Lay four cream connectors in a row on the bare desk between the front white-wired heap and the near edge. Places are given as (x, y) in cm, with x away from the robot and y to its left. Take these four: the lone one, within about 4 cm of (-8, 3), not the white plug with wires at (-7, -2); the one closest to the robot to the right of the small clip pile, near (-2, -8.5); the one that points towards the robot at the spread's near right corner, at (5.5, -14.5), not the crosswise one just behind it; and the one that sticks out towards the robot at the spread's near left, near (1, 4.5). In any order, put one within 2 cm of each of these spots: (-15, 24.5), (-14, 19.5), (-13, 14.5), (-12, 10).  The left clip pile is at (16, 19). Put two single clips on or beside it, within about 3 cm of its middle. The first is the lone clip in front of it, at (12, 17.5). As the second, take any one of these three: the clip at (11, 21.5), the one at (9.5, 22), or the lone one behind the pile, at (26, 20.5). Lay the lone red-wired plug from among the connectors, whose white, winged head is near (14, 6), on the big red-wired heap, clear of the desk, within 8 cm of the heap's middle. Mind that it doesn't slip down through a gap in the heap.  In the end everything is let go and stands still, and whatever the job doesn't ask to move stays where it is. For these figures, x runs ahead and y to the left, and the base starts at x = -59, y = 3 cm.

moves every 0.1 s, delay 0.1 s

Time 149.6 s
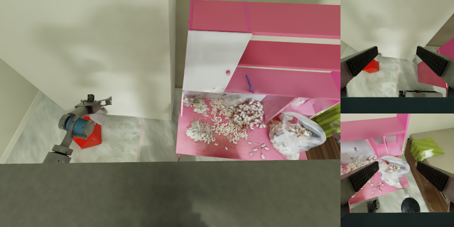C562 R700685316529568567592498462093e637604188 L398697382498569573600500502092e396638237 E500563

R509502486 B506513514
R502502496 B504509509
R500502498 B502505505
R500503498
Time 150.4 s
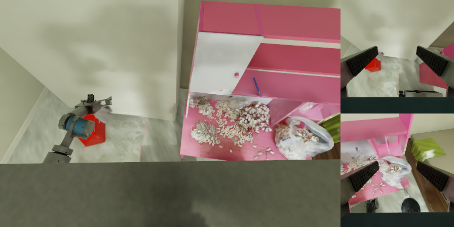C563 R703688304531569566591498460087e637605179 L398700375498569573600500502092e396641230 E500563

R478503505494498502460
R467505507491497503474
R456505510488496503491
R448507512486496505500
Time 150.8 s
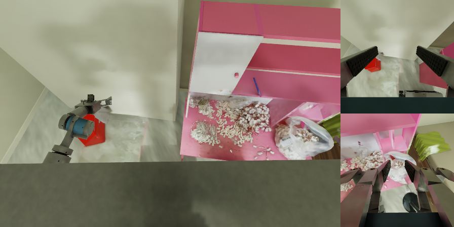C563 R691690306526577559592498462037e638607182 L398700375498569573600500502092e396641230 E500563

R447506514486495505500
R447505515486495504500
R445507513486496505500
R445505515486496505500
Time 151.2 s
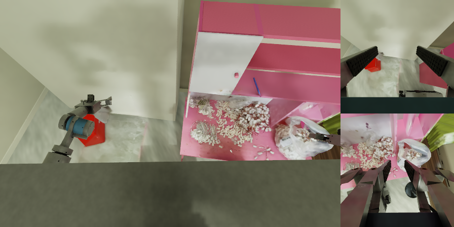C563 R666694311516589542595498468036e643613196 L398700374498569573600500503092e396641230 E500563

R447504515487496505500
R448504516488496505500
R457505511489496504500
R467502510492497503500
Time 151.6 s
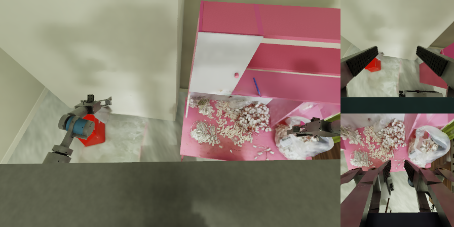C563 R644696317507597524597499474036e643622218 L398700374498569573600500503092e396641230 E500563

R479501507495499502500
R488500505497499501500
R494501502
hold
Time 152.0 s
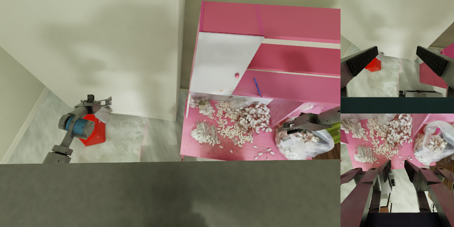C563 R636697319504598517597500476036e640626229 L398700374498569573600500503092e396641230 E500563

hold
hold
R500507499e500507498 L500507500e500507500
R500514499e500514498 L500514500e500514500
R501518500e499516498 L500518500e500516500
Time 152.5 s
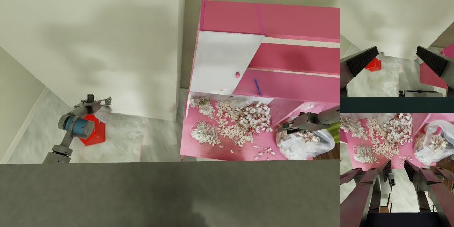C563 R636697319504599517597500476036e640627229 L398701374498569573600500503092e396642230 E500563

R500517500e500516499 L500517500e500516500
R500518500e500518499 L500518500e500518500
R500518500e500518499 L500518500e500518500
R499518500e500518499 L500518500e500518500
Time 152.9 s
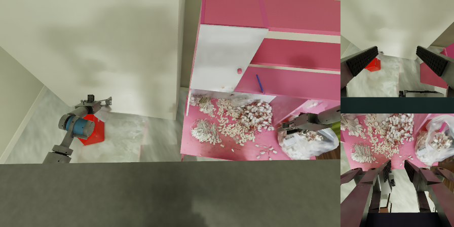C563 R641693321504599516597500476036e645622232 L403696379498569573600500502092e400637234 E500563

R500518500e500518499 L500518500e500518500
R500518500e500518499 L500518500e500518500
R500518500e500518499 L500518500e500518500
R500518500e500518499 L500518500e500518500
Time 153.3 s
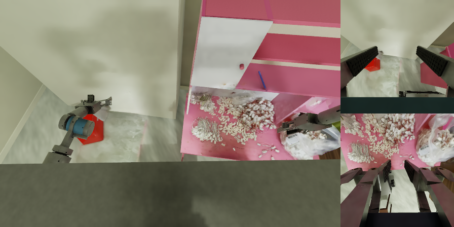C562 R636695325504599516597500476036e640624235 L399698381498569573600500502092e396639237 E500563

R500518500e500518499 L500517500e500518500
R500518500e500518499 L500517500e500518500
R500518500e500518499 L500518500e500518500
R500518500e500518498 L500518500e500518500
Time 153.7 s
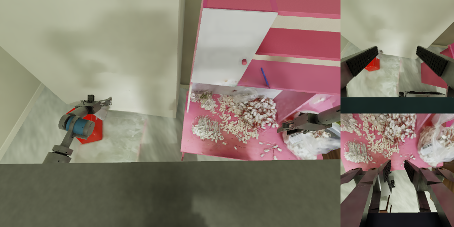C563 R639695323504599516597500477036e644623234 L401698378498569573600500503092e400639234 E500563

R500518500e500518498 L500518500e500518500
R500517500e500518499 L500518500e500518500
R500518500e500518498 L500518500e500518500
R500518500e500518498 L500517500e500518500
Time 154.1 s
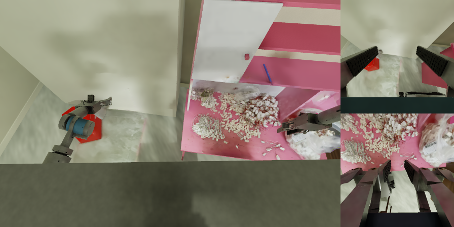C563 R640694321504599516597500476036e645623231 L403698378498569573600500502092e400638233 E500563

R500517500e500518499 L500518500e500518500
R500518500e500518498 L500518500e500518500
R500518500e500518498 L500518500e500518500
R500518499e500518498 L500518500e500518500
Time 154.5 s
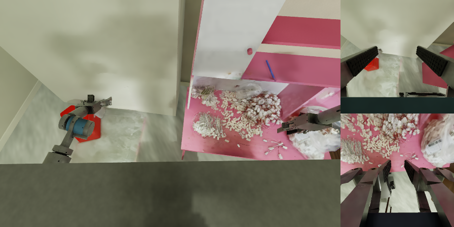C563 R637693323504599516597500477036e642622234 L399696378498569573600500503092e397637233 E500563

R500518499e500518498 L500517500e500518500
R499518500e500518499 L500517500e500518500
R500518500e500518499 L499518500e500518500
R500518500e500518499 L500518500e500518500
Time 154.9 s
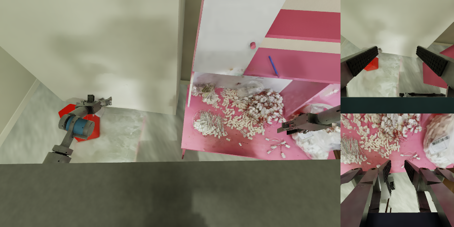C563 R638695323504599516597500477036e642624234 L400698378498569573600500503092e398639234 E500563

R500517500e500518499 L500518500e500518500
R500517500e500518499 L500518500e500518500
R500518500e500518499 L500517500e500518500
R500518500e500518499 L500518500e500518500
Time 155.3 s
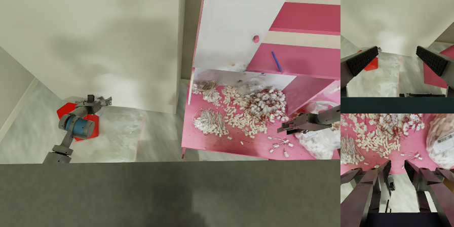C562 R636694323504599516597500476036e640623234 L399697381498569573600500502092e396638236 E500563

R500518500e500518499 L500518500e500518500
R500518500e500518499 L500517500e500518500
R500518500e500518499 L500518500e500518500
R500518500e500518499 L500518500e500518500
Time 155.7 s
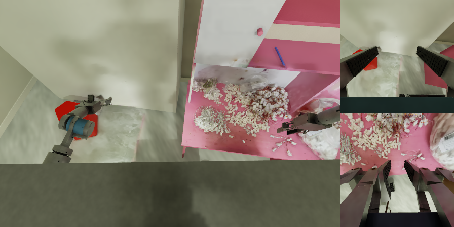C563 R638694321504599516598500479036e646623232 L399697370496569573600500505092e401638226 E500563

R500518500e500518499 L500518500e500518500
R500517500e500518499 L500517500e500518500
R500518500e500518499 L500517500e500518500
R500512500e500512498 L500512500e500512500
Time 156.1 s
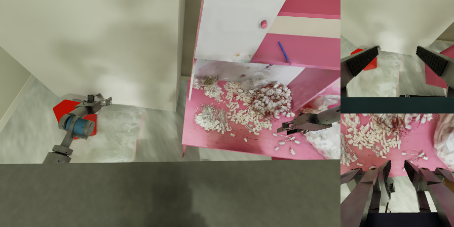C563 R640694322504599516597500476036e644622233 L403697380498569573600500502092e400637235 E500563

R500505500e500506499 L500506500e500506500
R500503500e501503499 L500503500e500504500
R500503500e501504499 L500503500e500505500
R500503500e501505499 L500503500e499506500
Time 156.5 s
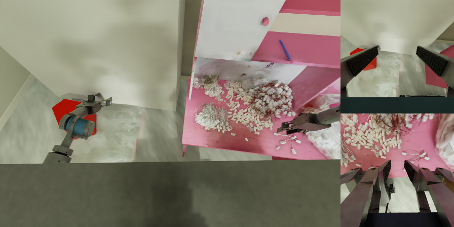C563 R637694324504599517597500477036e641622234 L399697379498569573600500502092e397637234 E500563

R500504500e501504499 L500504500e500505500
R500503499e501503498 L500503501e500504500
R500503500e501504499 L500502500e500505501
R500503500e501505500 L500502500e500506500
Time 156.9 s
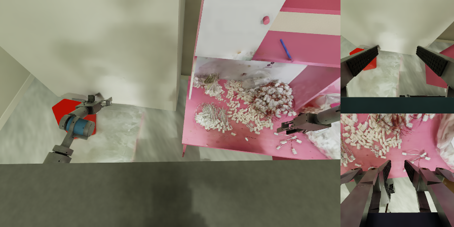C563 R638694322504599517597500476036e642623232 L401698379498569573600500502092e398638234 E500563

R500503500e500504499 L500504500e500504500
R500503500e500504499 L500503500e500504500
R500503500e500504499 L500503500e500505500
R499503500e501505499 L500503500e499506500
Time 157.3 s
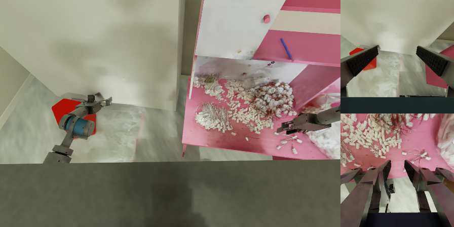C563 R638694322504599517597500476036e642623232 L401698379498569573600500502092e398638234 E500563

R500504500e501504499 L500504500e499505500
Re501502499 L500502500e500503500
Re501502499 Le500503500
Re501502499 Le500503500
Re501502499 Le500503500
Re501502499 Le500503500
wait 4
R493503501500502501500
R486507502500503501500
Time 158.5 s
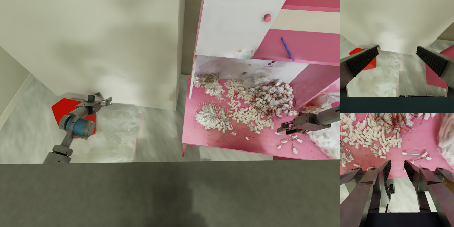C563 R638694322504599516597500475036e641623233 L401697379498569573600500502092e398638234 E500563

R474513504499505500500
R464517506498508501500
R466522508499507501500
R472525508499505501500
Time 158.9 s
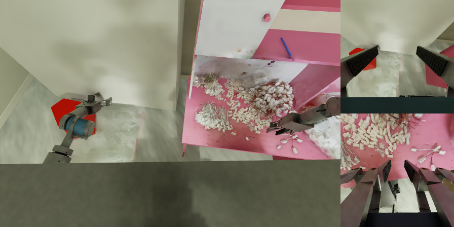C563 R626700323504599514594501466036e634627236 L401697379498569573600500502092e398638234 E500563

R485523507
R496520507
R501515504
R501510503
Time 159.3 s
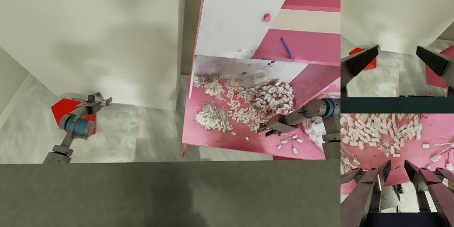C563 R621710326504599513593501463036e629630238 L401697379498569573600500502092e398638234 E500563

R500507502
R500505502
R501504501
R500503501
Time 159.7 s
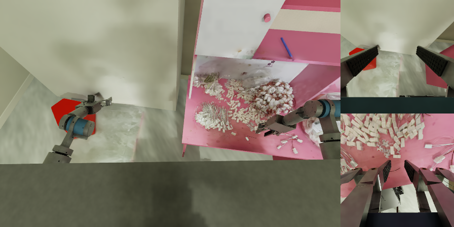C563 R621712327504599513593501463036e628631239 L401697379498569573600500502092e398638234 E500563

hold
hold
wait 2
R501508502
R501515505
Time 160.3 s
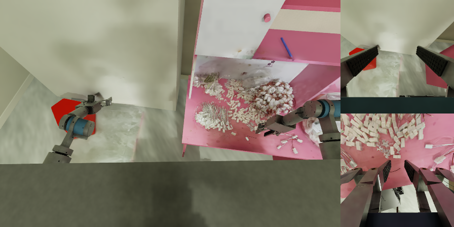C563 R621713327504599513593501463036e628631239 L401697379498569573600500502092e398638234 E500563

R500514505
R500512504
R501509503
R500506503
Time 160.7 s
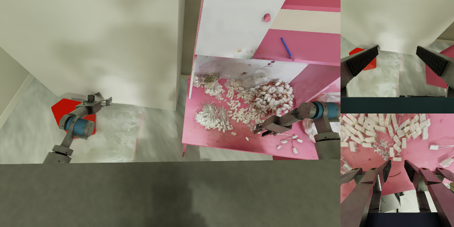C563 R622719329504599513593501463036e626631240 L401697379498569573600500502092e398638234 E500563

R500504502
R500503501
R500502500500500499485
R500501500500500499485
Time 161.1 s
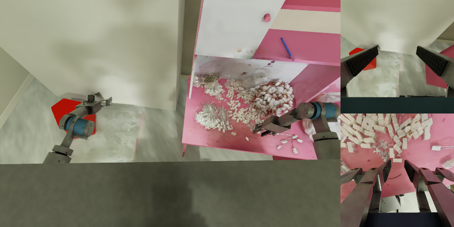C563 R622720329504599513593501463033e626631241 L401697379498569573600500502092e398638234 E500563

R500501500500500500491
hold
R499493498
R498486496
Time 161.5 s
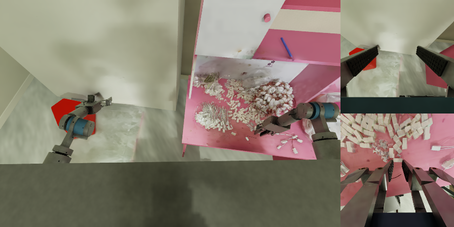C563 R622720329505599513593500463023e626631241 L401697379498569573600500502092e398638234 E500563

R490479494
R482474493
R481482495
R482491497
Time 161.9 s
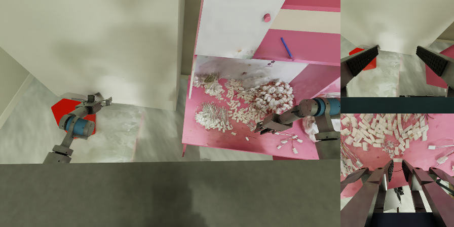C563 R617710328505599514593501463023e626631240 L401697379498569573600500502092e398638234 E500563

R491497498
R498500500
hold
hold
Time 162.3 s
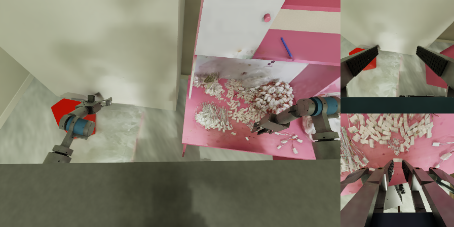C563 R612709327504599514593501463023e624632240 L401697379498569573600500502092e398638234 E500563

R493500500500496500500
R487500500500491500500
R473500501500482500500
R461500501500474500500
R455499501500471500500
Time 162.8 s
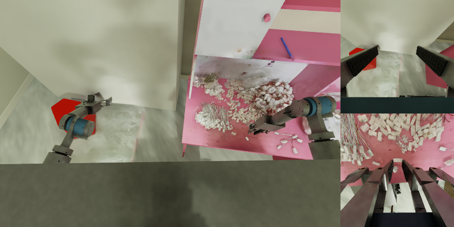C563 R605709327502599514599500484023e624632241 L401697379498569573600500502092e398638234 E500563

R452499502500469500500
R451499502500468500500
R451499501500468500500
R451499501500468501500
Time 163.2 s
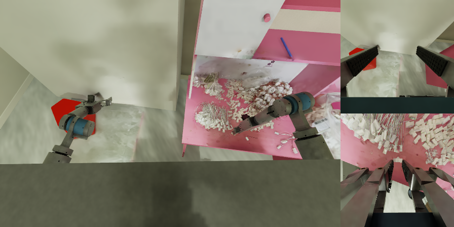C563 R584708328496599514595500532023e621633247 L401697379498569573600500502092e398638234 E500563

R451499502500468501500
R451499502501468500500
R451498501500469500500
R451498502500469500500
